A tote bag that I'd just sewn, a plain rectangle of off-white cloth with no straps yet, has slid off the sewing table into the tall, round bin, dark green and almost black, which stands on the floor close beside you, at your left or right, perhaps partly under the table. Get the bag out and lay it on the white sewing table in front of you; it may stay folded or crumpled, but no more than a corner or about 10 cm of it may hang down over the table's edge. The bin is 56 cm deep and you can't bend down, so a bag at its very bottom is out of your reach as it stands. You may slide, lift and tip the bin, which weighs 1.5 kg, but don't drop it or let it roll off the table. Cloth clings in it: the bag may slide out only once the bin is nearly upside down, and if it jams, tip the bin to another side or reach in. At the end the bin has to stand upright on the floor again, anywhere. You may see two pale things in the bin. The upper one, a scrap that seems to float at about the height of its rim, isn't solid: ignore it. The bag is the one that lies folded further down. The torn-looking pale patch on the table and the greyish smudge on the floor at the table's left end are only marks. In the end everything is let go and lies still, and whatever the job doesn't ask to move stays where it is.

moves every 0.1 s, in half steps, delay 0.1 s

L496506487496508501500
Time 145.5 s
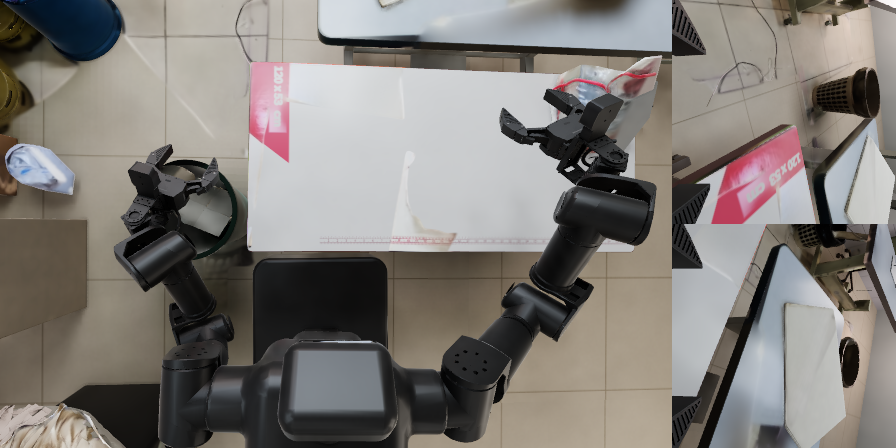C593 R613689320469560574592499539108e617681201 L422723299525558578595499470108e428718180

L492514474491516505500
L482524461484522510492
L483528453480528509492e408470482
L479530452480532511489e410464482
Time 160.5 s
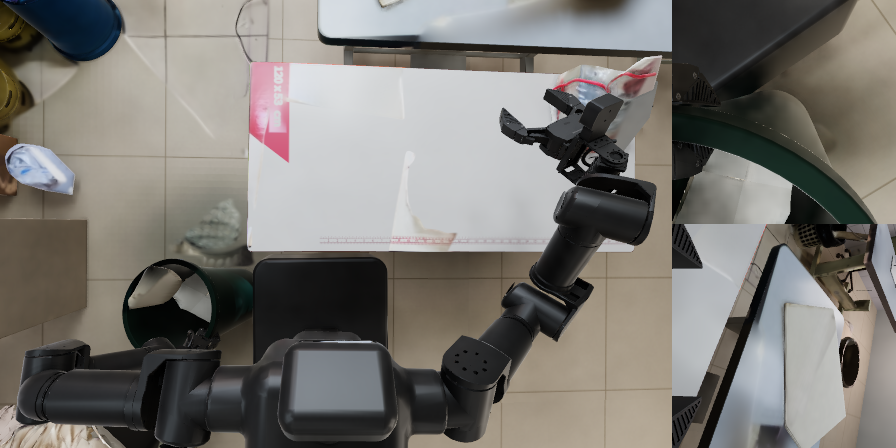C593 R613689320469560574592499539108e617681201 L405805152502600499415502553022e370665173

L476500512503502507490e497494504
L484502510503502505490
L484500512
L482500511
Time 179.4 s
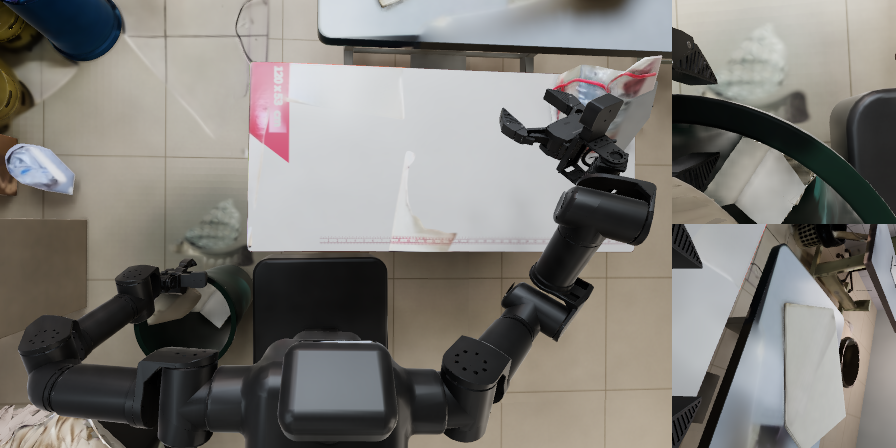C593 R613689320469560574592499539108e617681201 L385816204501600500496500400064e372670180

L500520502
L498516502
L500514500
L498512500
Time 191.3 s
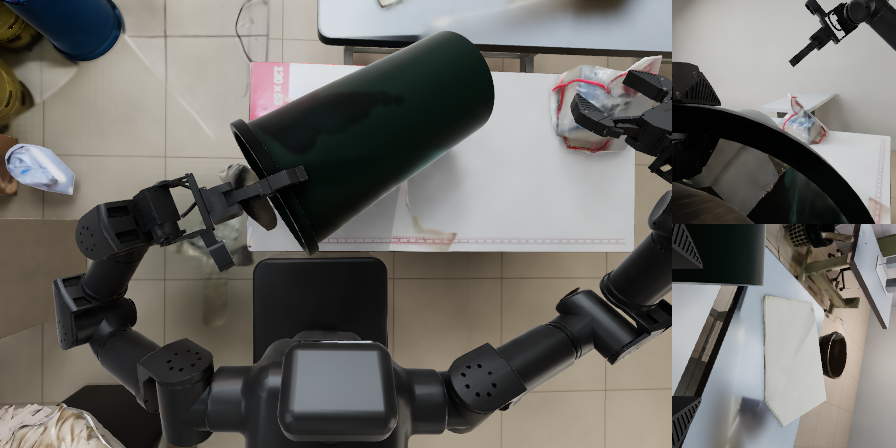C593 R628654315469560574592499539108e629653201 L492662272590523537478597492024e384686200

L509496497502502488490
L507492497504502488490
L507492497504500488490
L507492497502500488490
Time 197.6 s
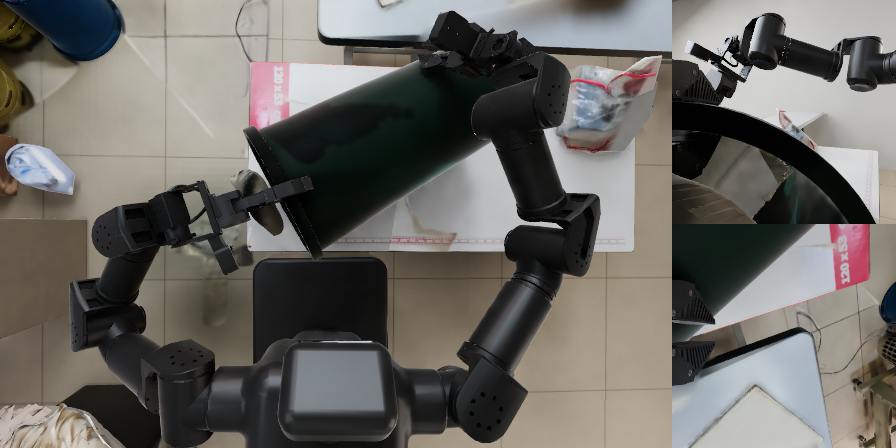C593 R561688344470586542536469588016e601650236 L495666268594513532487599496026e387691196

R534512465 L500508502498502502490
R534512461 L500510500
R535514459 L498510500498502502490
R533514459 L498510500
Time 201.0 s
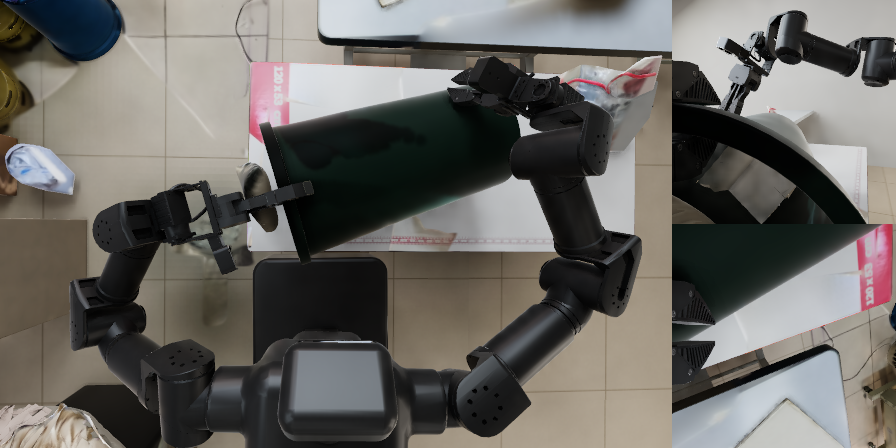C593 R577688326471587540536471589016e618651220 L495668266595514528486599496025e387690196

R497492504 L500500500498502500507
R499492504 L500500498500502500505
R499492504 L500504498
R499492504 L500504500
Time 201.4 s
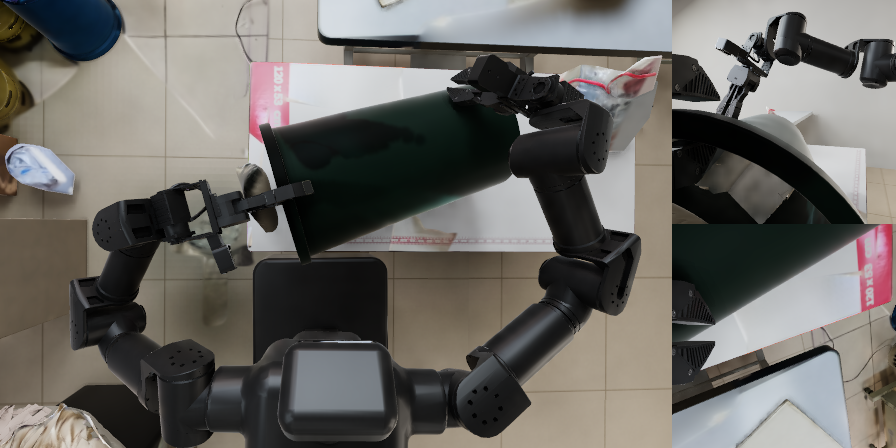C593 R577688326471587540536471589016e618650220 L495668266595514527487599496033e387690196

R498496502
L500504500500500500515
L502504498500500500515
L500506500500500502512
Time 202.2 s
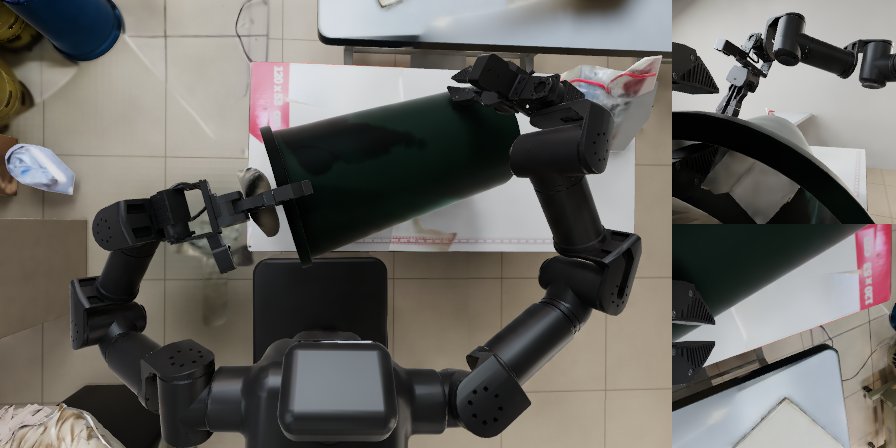C593 R576687327471587540536471589016e618650221 L495667266595513527487599497047e387691196

hold
L500502500498500500518
L500502500498500500518
L500502500500500500513
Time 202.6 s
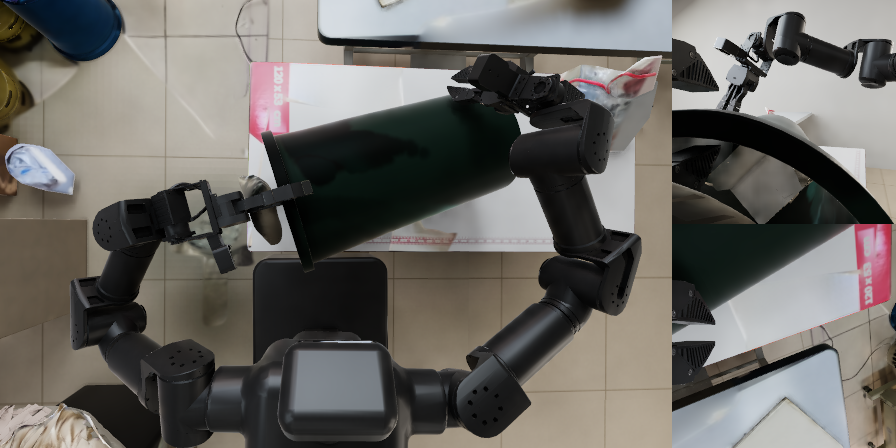C593 R576687327471587540536471589016e618650221 L495668266595513527487599497056e387691196

L500500500500500500505
hold
hold
hold
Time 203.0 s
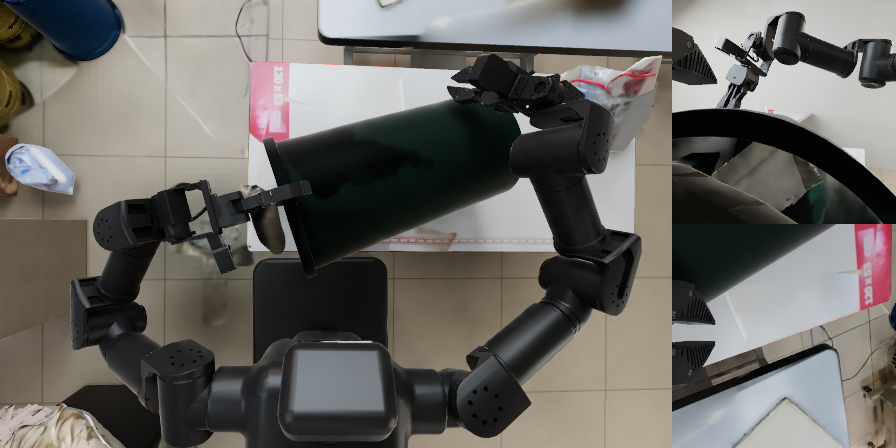C593 R576687327471587540536471589016e618650221 L495668266595513527487599496065e387690196

L478494499
L454490497
L437488500
L435488500
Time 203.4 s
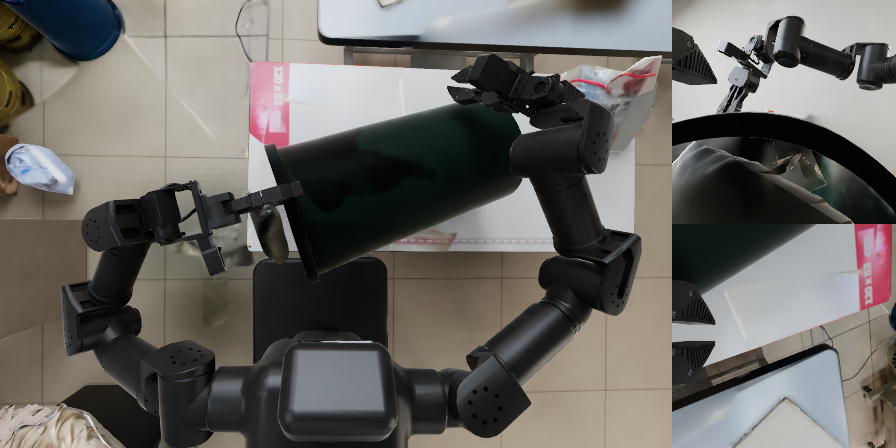C593 R576687327471587540536471589016e618650221 L490666265596513526487599496065e384688194

L457492501
L465494501
L464494498
L462492500500496502500
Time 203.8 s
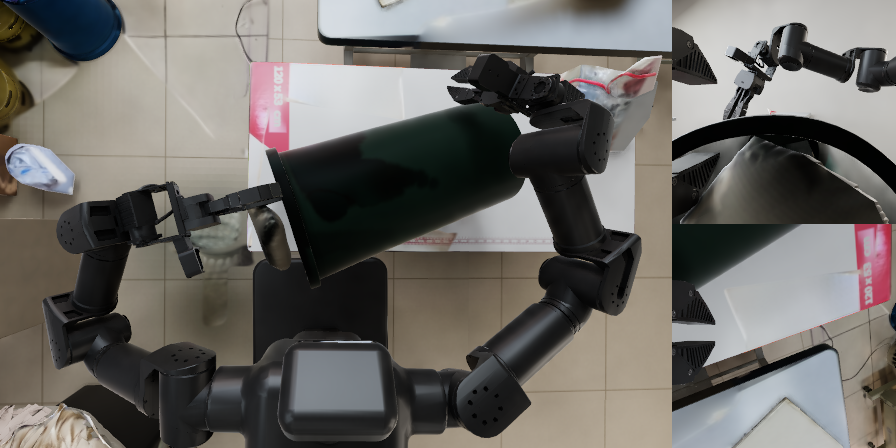C593 R576687327471587540536471589016e618650221 L481665265596513527488599496065e381685190

L470496499
L476496498
L482498499
L484498500
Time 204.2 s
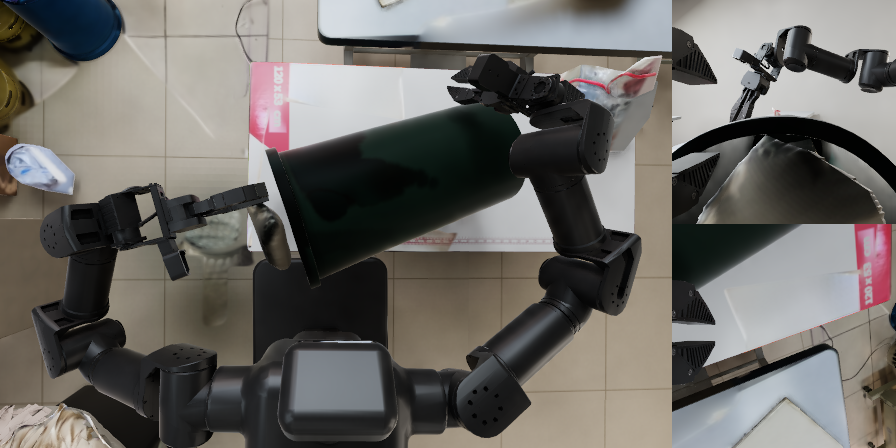C593 R576687327471587540536471589016e618650221 L475663265595514528487599496065e379683188

L486498498
L486496500
L486496500
L488498500
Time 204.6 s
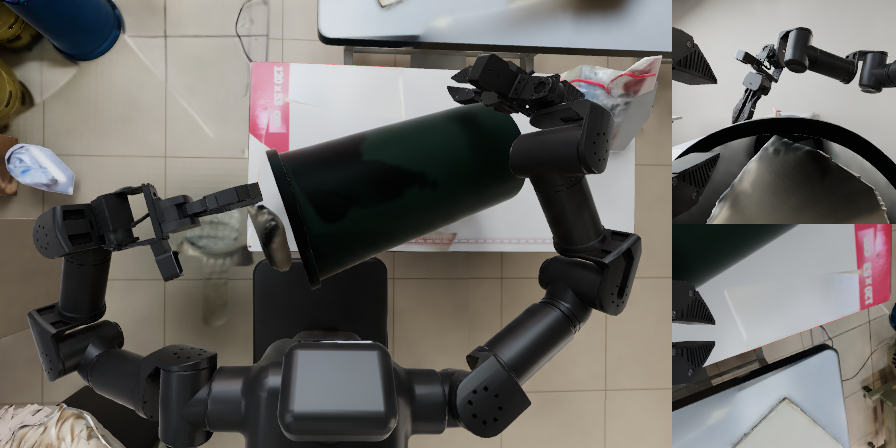C593 R576687327471587540536471589016e618650221 L472663265595514528487599496065e379682187

L492500499
hold
hold
hold
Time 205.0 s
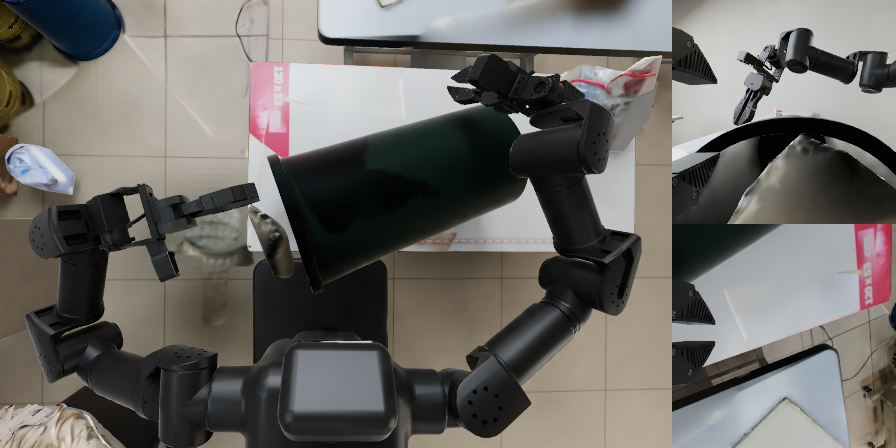C593 R576687327471587540536471589016e618650221 L471663265595514528487599496065e378682187

hold
hold
hold
hold
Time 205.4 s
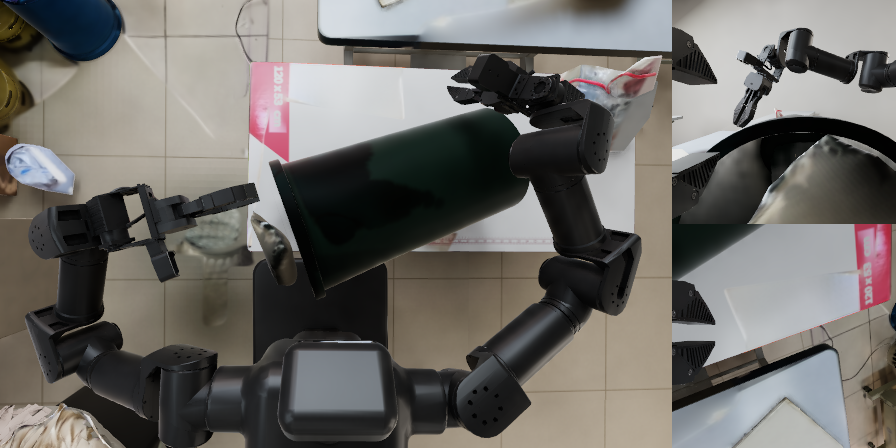C593 R576687327471587540536471589016e618650221 L471663265595514528487599496065e378682187

hold
hold
hold
hold
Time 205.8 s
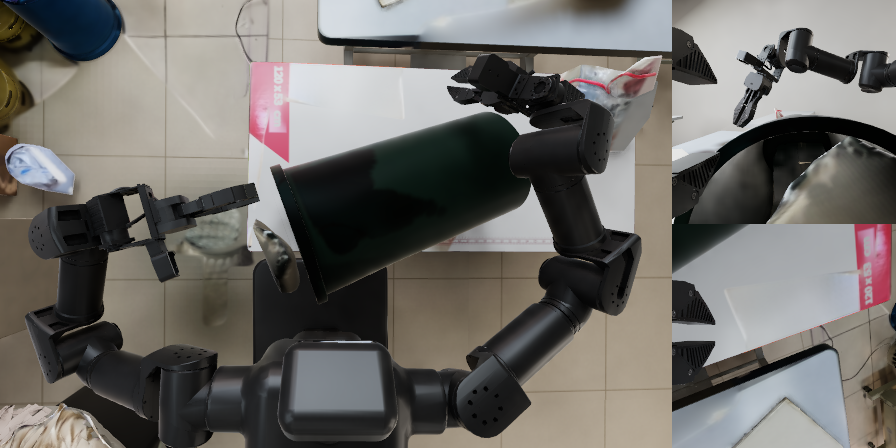C593 R576687327471587540536471589016e618650221 L471663265595514528487599496065e378682187

hold
hold
hold
hold
hold
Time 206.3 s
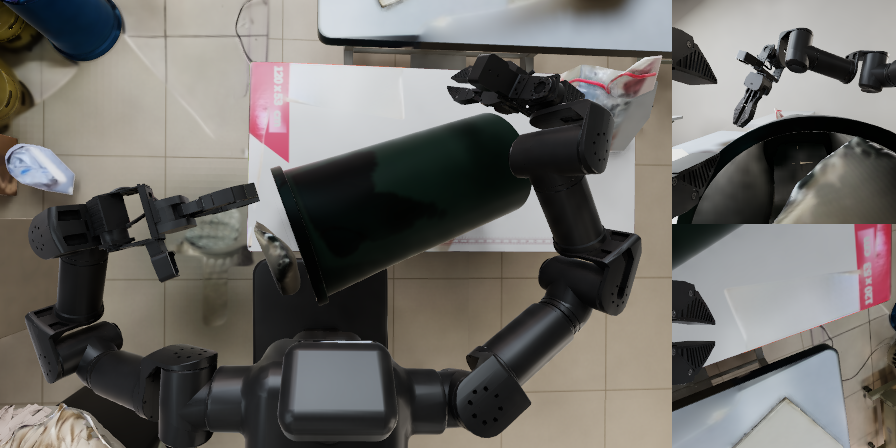C593 R576687327471587540536471589016e618650221 L471663265595514528487599496065e378682187

hold
hold
hold
hold
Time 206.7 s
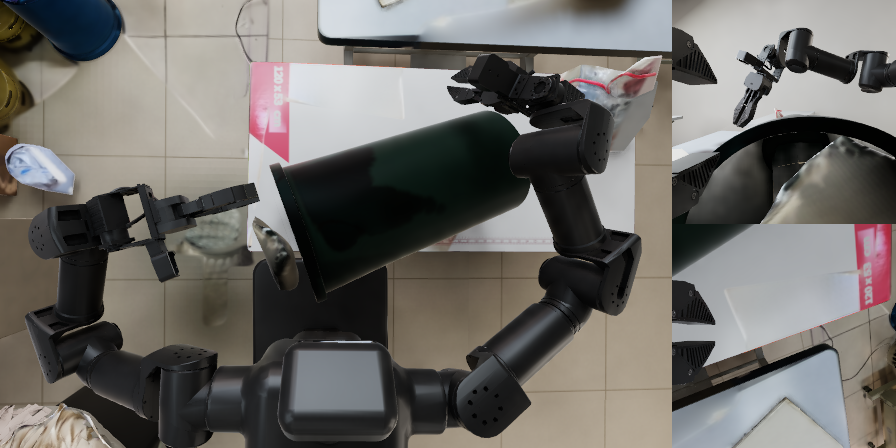C593 R576687327471587540536471589016e618650221 L471663265595514528487599496065e378682187

hold
hold
hold
hold
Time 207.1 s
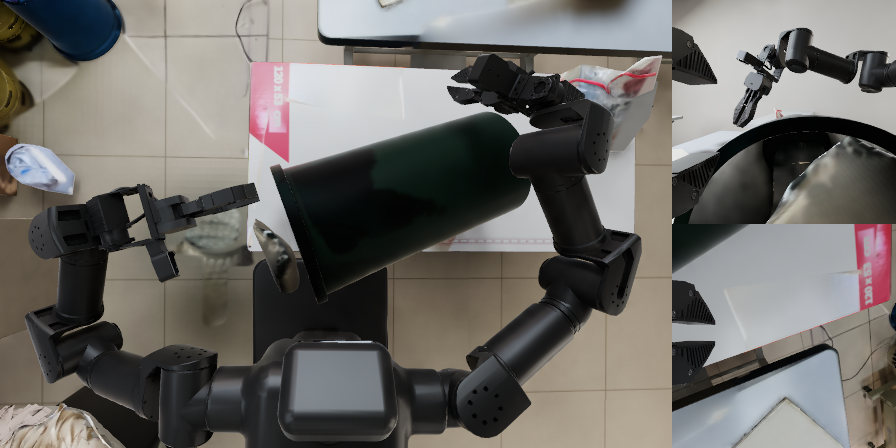C593 R576687327471587540536471589016e618650220 L471663265595514528487599496065e378682187

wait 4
R511488479501492496500
R520476461502486490500
R532468448502484486516
R531466442502482486516
R527474460504488490512
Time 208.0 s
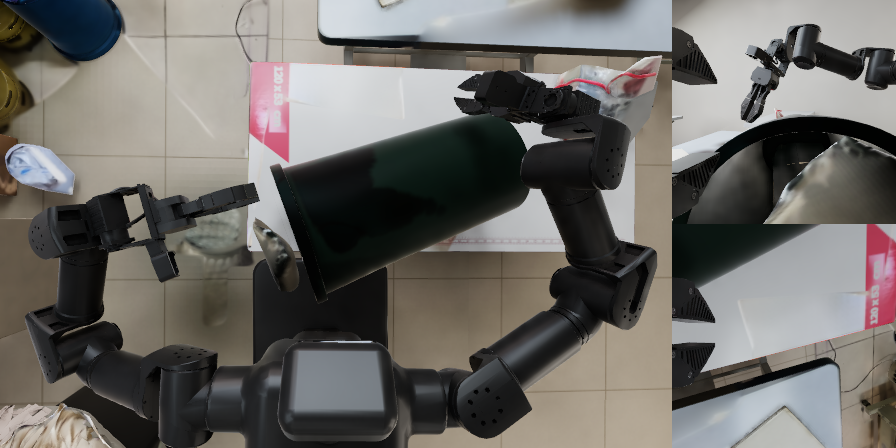C593 R580683318472588538524468592023e623648215 L471663265595514528487599496065e378682187

R527476458504488490523
R527474445502484486519
R525478457502488490515
R525480457504488488528
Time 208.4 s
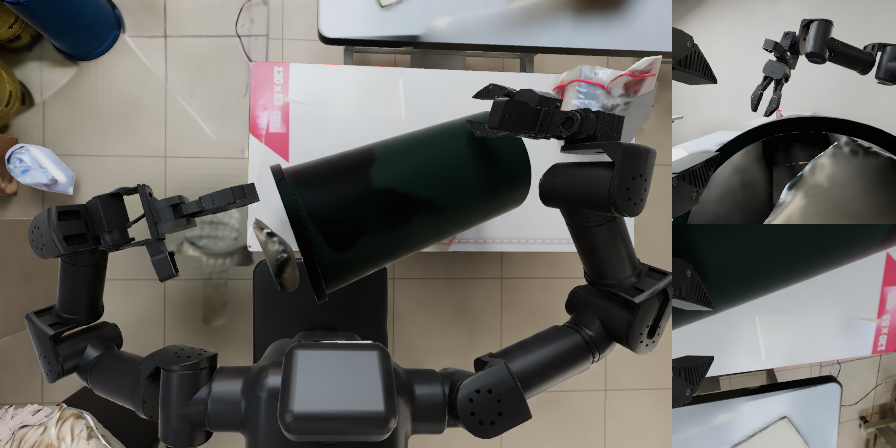C593 R584679309476590536512466593046e628644206 L471663265595514528487599496065e378682187

R529482442502484486524
R525486453502488488518
R525492453500488488535
R526494439498484486530
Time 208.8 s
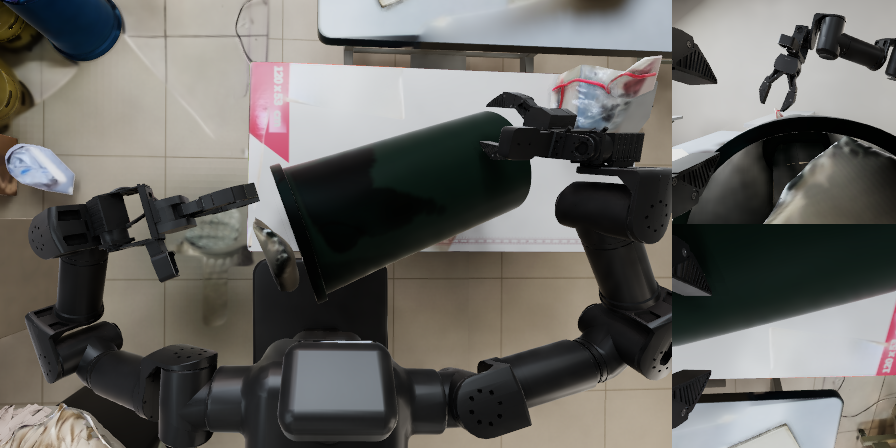C593 R589675299480591536500464593073e631642197 L471663265595514528487599496065e378682187

R525494453500488488522
R524500451498488488518
R526506437496484485510
R524504451496488489507
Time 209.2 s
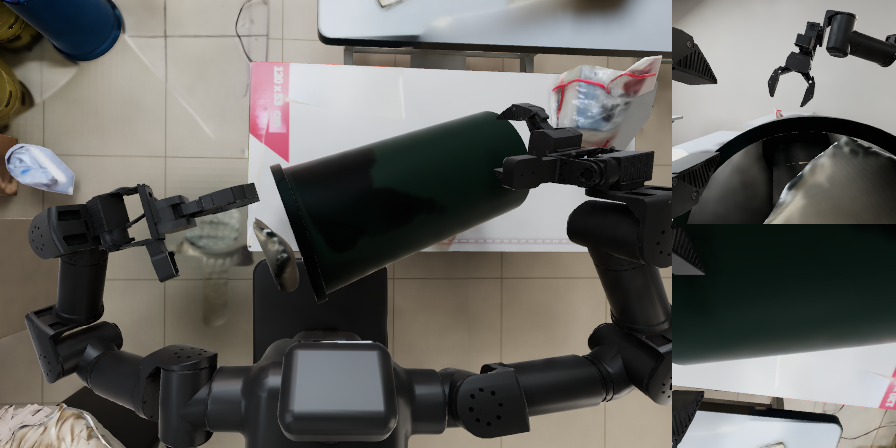C593 R593675289485593533487465593103e634639189 L471663265595514528487599496065e378682187

R521510455493490491500
R520518450494488489500
R516514464495492491500
R510518473495494495500
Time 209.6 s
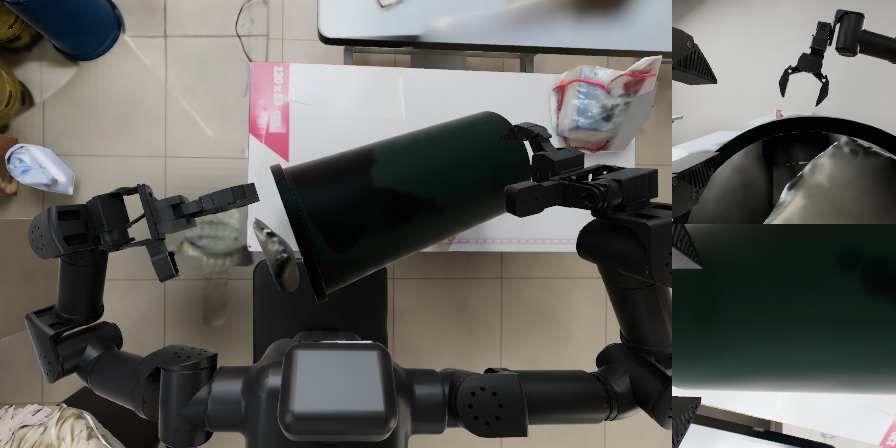C593 R597677279489595528477470592108e635637181 L471663265595514528487599496065e378682187

R508524473493492495500
R507518479495496495500
R504520486497498495500
R504524488498498498500
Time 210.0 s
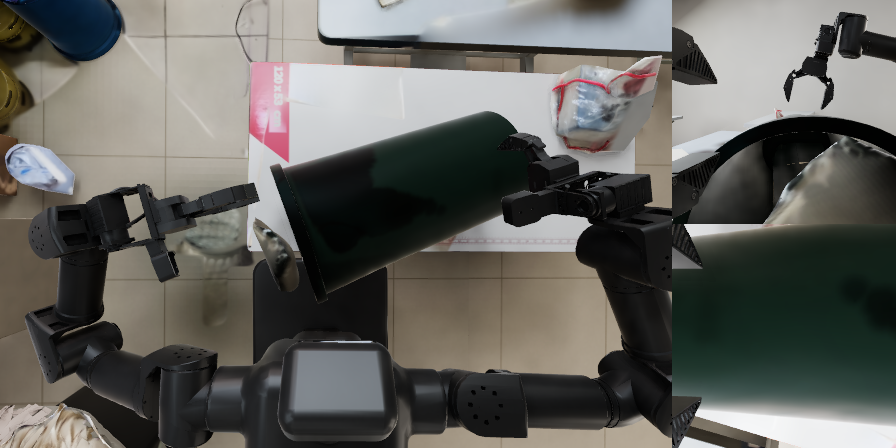C593 R598680275491596525472474592108e635636178 L471663265595514528487599496065e378682187

R504520490
R503516494498498500500
R501516496
R503518496498500498500
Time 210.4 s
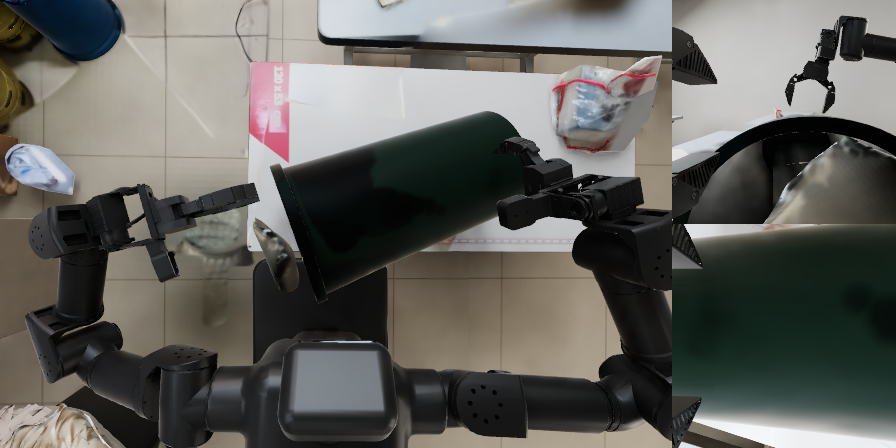C593 R598684274491597524471474592108e635636177 L471663265595514528487599496065e378682187

R504512499
R500510498
R500514500
R500516500498498500500
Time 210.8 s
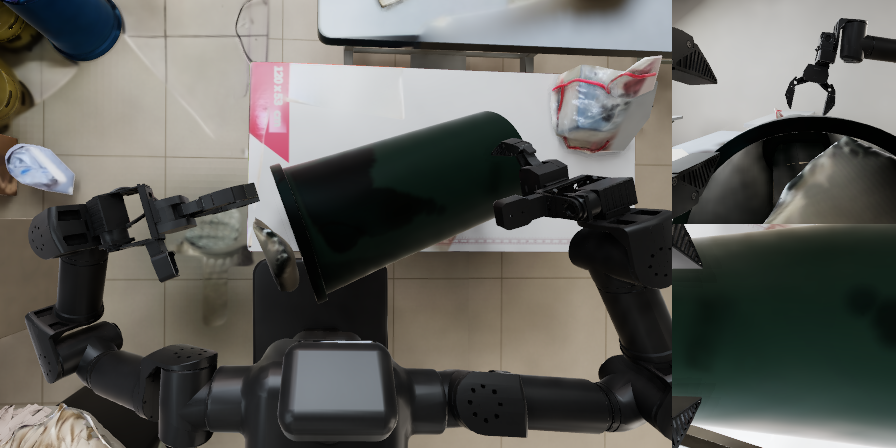C593 R598686274492597524470475592108e635636177 L471663265595514528487599496065e378682187

R502512498
R502506500
hold
hold
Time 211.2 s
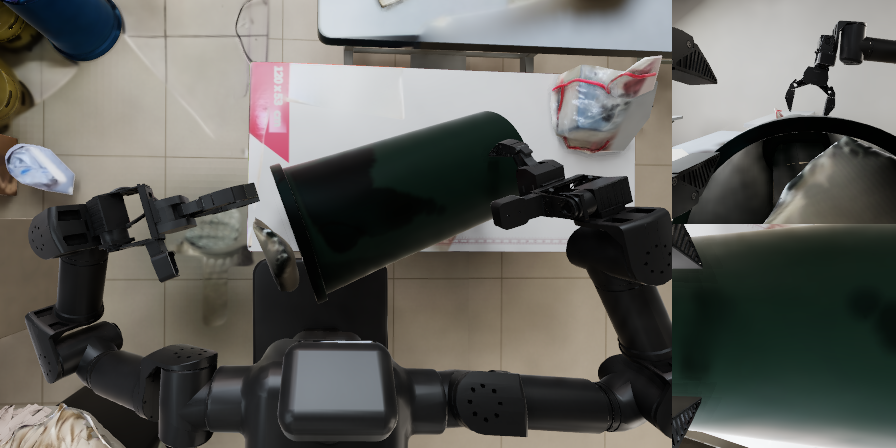C593 R598688274492597523469476592108e635636177 L471663265595514528487599496065e378682187

hold
R502502500500500500495
R500500500500500500495
R500500498500500500495
R502500498500500500494
R500500500500500500494
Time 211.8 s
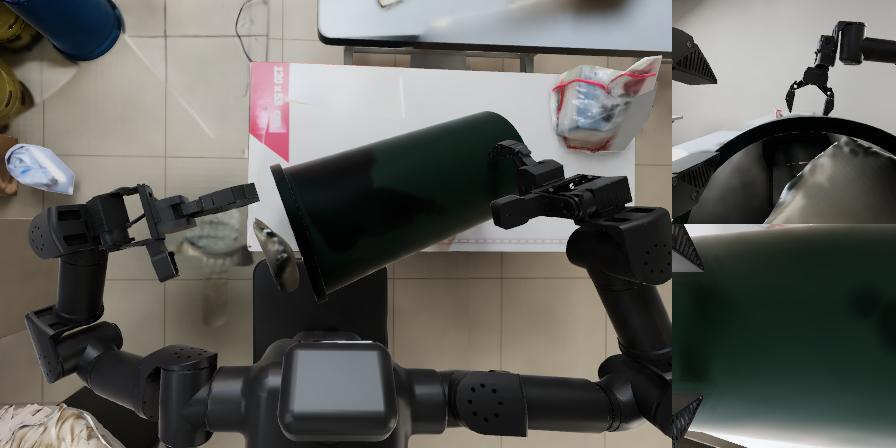C593 R598688274492597523469476592103e635636177 L471663265595514528487599496065e378682187

R500500500500500500494
R500500500500502500494
R500500500500500500494
R498500500500500500494
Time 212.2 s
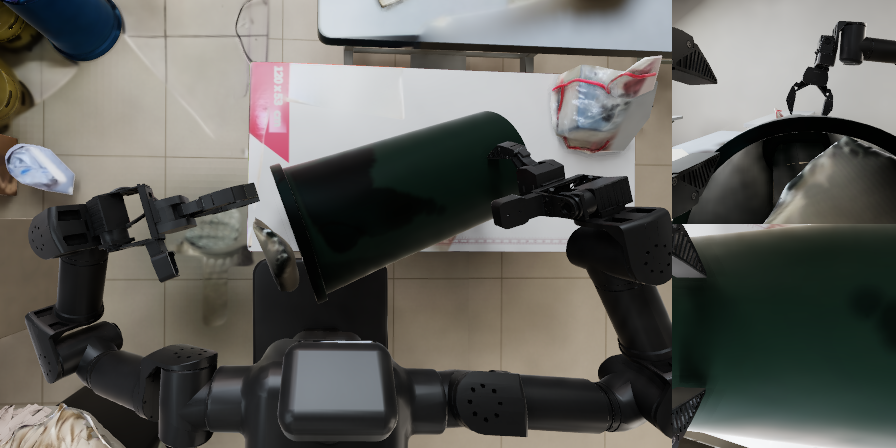C593 R598688274492597523470476592096e635636177 L471663265595514528487599496065e378682187

R500500500500500500494
R500500500500500500494
R500500500500500500494
R500502500500500500494
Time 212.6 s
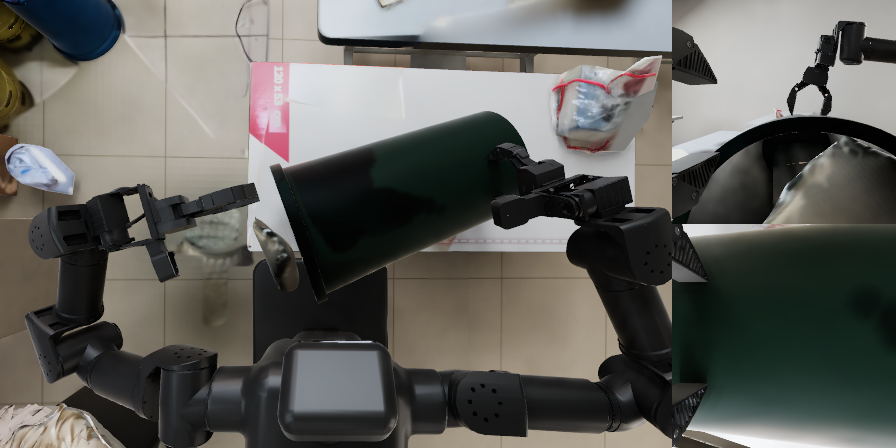C593 R598688274492597523470475592091e635636177 L471663265595514528487599496065e378682187

R500502498500500500495
R500502498498500500495
R500502498498500500507
hold
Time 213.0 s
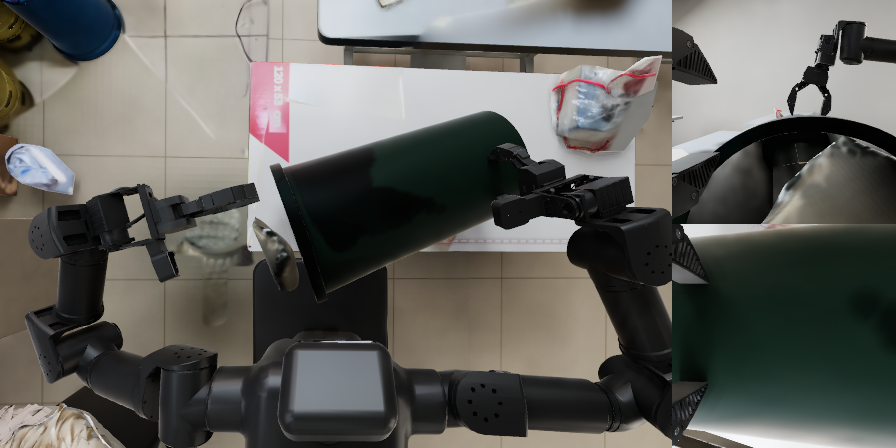C593 R598687274492597524470475592089e635636177 L471663265595514528487599496065e378682187

R498504498
R500504498
R500504498
R498504498
R498504498
R500504498
hold
R498504498
R498504498
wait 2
L500520488494500501500
L498542473488498502500
L504558464481496503500
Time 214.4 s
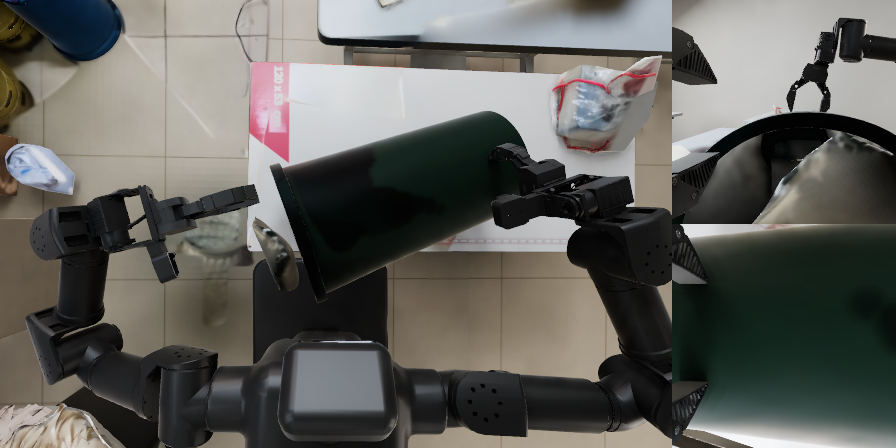C593 R598687274492597523470475592089e635636177 L471665263595515528486599493065e378682185

L506562462479494505500
L507554467481496505500
L517552470481496503500
L524558473481494503500
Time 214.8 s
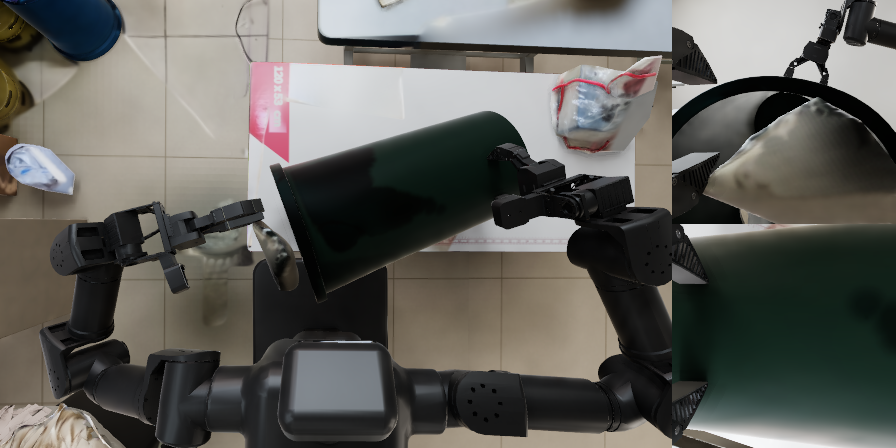C593 R598687274492597523470475592089e635636177 L472677257593522529483596479065e380686175

L526554474483494503500
L537550482486496502500
L548550489488496502500
L548544489488496500500
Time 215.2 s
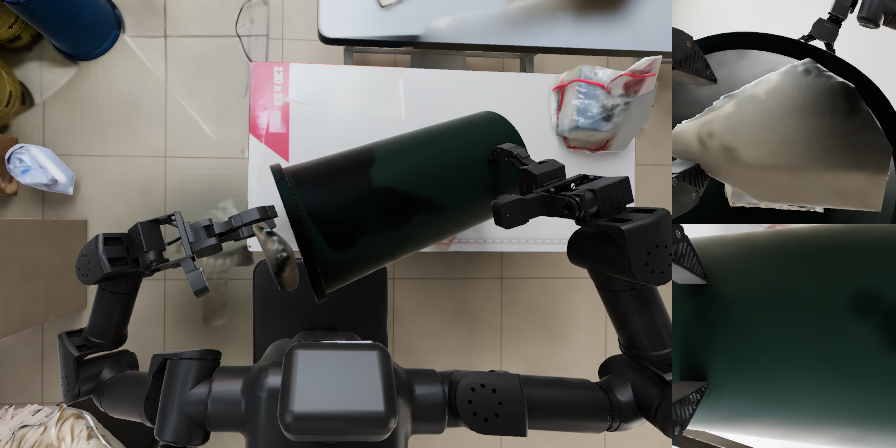C593 R598687274492597523470475592089e635636177 L478688253591528530482593468065e383690170

L551534496492496499500
L560534503494496499500
L558528505
L560524507499500496500
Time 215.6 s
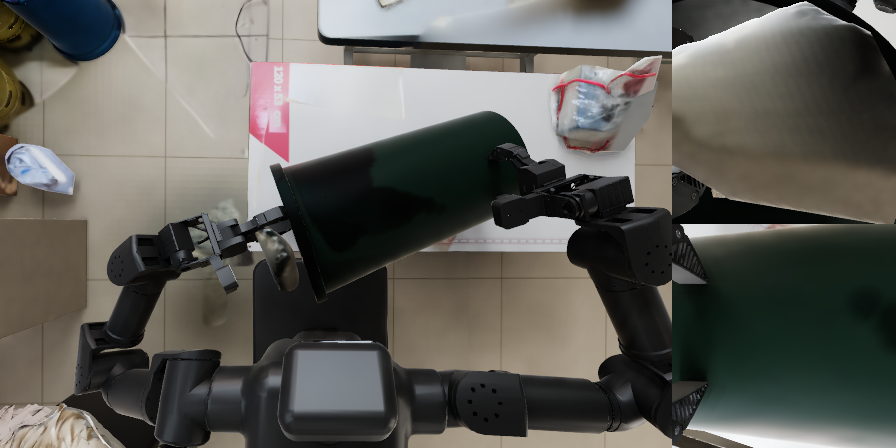C593 R598687274492597523470475592089e635636177 L488697253590531532482591462065e387695170

L563524514
L558522515
L560520517501500496500
L563522522503498494500
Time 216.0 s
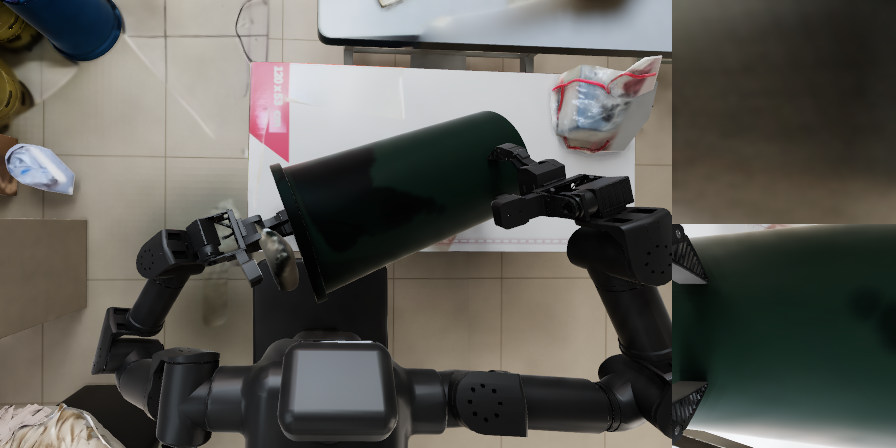C593 R598687274492597523470475592089e635636177 L500702256590530532484591461065e393701175

L558520517503500494500
L558522517505502495500
L561524522509502493500
L558522519507502493500
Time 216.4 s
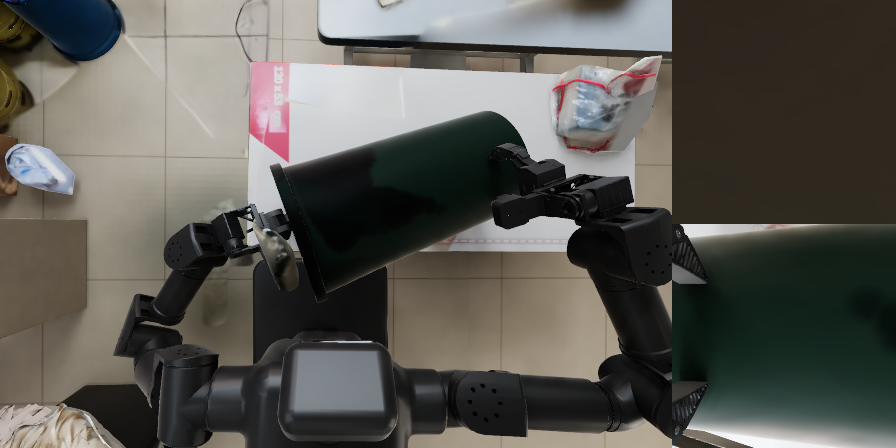C593 R598687274492597523470475592089e635636177 L511707260591525533487593465065e401707179

L552522516507502493500
L546522515509502493500
L539520512507502495500
L531516511505502497500
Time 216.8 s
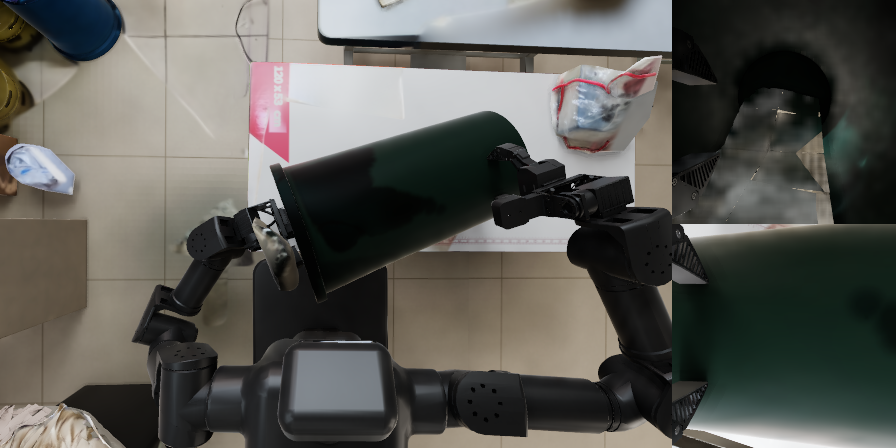C593 R598687274492597523470475592089e635636177 L521712263592519533491595470065e409711183

L523510508
L519508507505502497500
L517506507505502497500
L513508506
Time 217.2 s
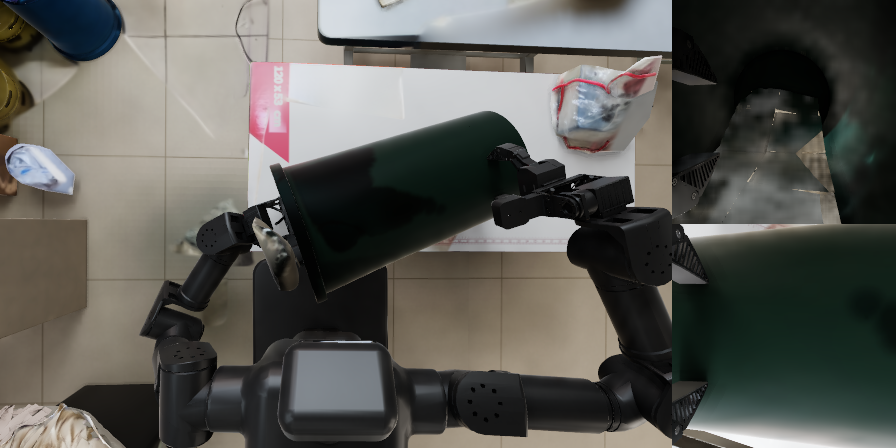C593 R598687274492597523470475592089e635636177 L525715265593517533492596473065e412712185

L514504504502500498500
L514504504505500497500
L514504504
L512504504502502498500
